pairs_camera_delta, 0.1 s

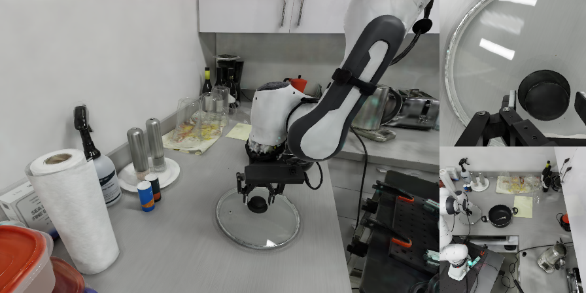R 113 164 629, -1 88 48, -100 -2 1, 66. Camera 491, 1 -88 -47

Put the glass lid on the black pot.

position x=+1 y=-1 z=+0 rotation rx=-0.1 ry=+0.1 rz=+0.0 grip=-4
